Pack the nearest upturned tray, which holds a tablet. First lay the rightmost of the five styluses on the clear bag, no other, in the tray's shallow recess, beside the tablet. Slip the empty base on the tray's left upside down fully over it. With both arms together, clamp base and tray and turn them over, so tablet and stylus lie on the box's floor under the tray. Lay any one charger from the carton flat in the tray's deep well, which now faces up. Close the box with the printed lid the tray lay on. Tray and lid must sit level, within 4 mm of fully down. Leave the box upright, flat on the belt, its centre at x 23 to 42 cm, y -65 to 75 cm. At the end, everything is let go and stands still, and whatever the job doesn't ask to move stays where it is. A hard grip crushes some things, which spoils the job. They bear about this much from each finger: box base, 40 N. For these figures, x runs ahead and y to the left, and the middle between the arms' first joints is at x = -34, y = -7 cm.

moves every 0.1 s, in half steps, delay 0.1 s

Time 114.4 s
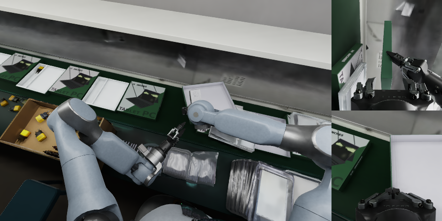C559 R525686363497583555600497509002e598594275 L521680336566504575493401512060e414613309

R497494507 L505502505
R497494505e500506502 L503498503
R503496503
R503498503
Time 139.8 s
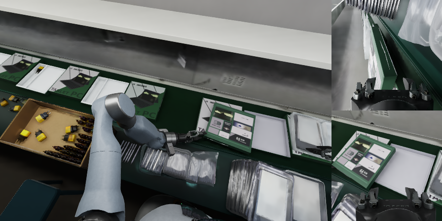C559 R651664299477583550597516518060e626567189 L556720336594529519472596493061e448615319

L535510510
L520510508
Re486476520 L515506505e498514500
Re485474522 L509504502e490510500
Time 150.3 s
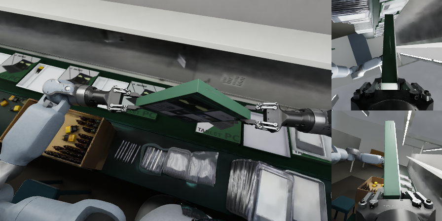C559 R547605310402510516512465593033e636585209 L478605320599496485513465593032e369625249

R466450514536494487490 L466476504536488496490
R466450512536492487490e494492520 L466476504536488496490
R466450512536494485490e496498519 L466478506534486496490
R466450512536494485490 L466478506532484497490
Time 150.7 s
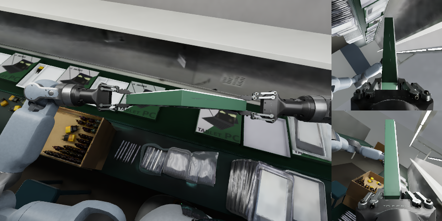C559 R541596312402516515504442581033e634581213 L471600320600497492504442581033e369631244

R465450510534492486490 L466480506532482495490
R465448510534492486490 L467480508532482495490
R463450509534494486490e492494520 L467482508530482495490e503528469
R463450509533496484490e496500519 L467482508530480495490e505528468
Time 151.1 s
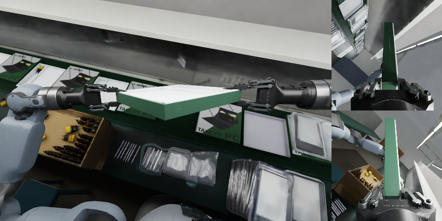C559 R534588315404523516493425565033e632577217 L464596320600494502494425565033e370638238

R463450509532496486490 L467484510527478494490
R461450509531496484490 L467484510527478494490
R461448509531496484490 L467482508527478494490
R461446507533496484490e488490526 L467480508527476492490
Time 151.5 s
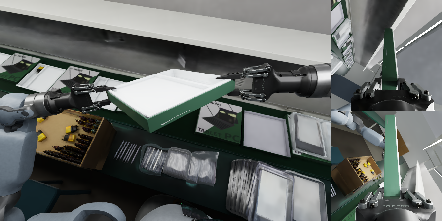C559 R526579317406529519482414547033e630575220 L457592321598489515483413547033e372646232

R465452506529496485490e492500529 L471484507523478493490e526562479
R468460505524496488490 L475486506519480491490e528562489
R475468506520498491490 L479488507515484492490
R486480503511500495490 L491492504507492496490
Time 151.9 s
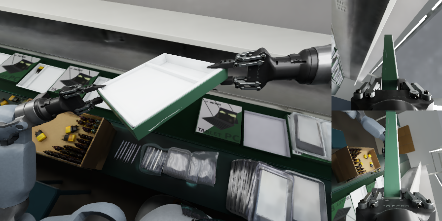C559 R520572318409534523473409531033e628573224 L452590321595482527474409531033e377656228

R488480501509498496490e502512518 L491492506505492497490e519536510
R486482503509498496490e501516522 L489494507507490494490e526546512
R486482501509498496490 L489494507507490494490
R488484501507500496490 L491494506505492495490
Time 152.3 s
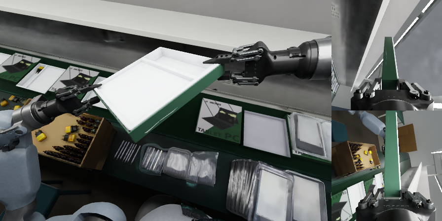C559 R518569319410536525470408525033e627574227 L450589321593479531471408526032e380663229

R488482503507500496490 L491494506505492495490e521532511
R488484501509500496490e500510516 L491494506505492497490e525538517
R490484500509500496490e502516518 L493492506505494497490
R494488499 L495496505503494497490
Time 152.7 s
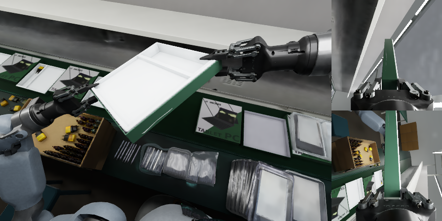C559 R516566319411537528467408520033e627573228 L448588321591477534468407521032e384668230

R496494499 L497500505e512516507
L499498504e509512510
L499498506
L499498506
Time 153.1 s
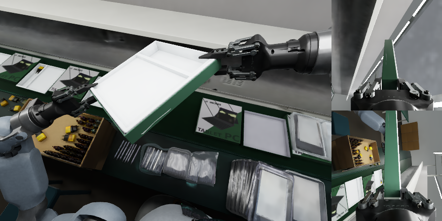C559 R515566319411537527467408519033e627574229 L448588321590476535468407520032e385670231

L499500506
L499498504
hold
hold
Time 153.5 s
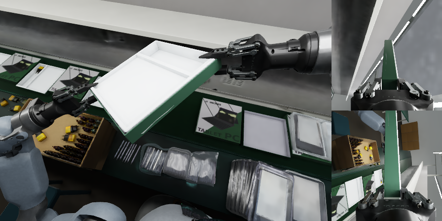C559 R515566319411537528467408519033e627574229 L448588322590476536467407520032e385670231

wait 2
L500500502500500498532
L500500502500500500532
L500500500500502500529
R500496502 L500502498500502500512
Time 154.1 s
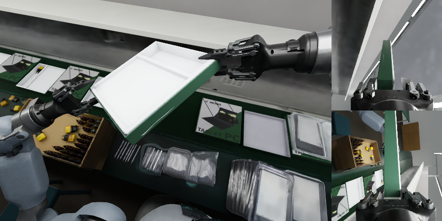C559 R515566319412538527466408519033e627574230 L448587322590475535467408520061e385670231

R500494502
R500496502
R502496501
hold
